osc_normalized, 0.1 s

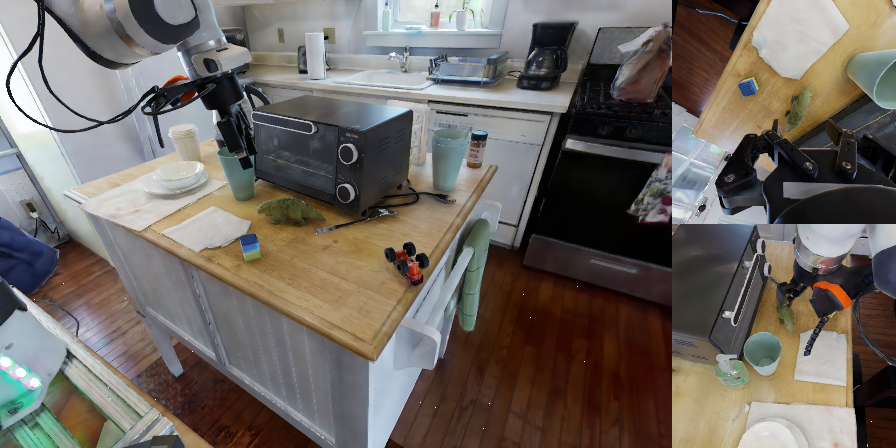R 471 -50 159, 12 -20 -97, 80 61 -3, 74. Camera 12 -551 413, 71 46 -54, 52 -85 -4

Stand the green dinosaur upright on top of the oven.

[0.011, -0.016, -0.043, -0.001, 0.000, -0.034, -0.63]
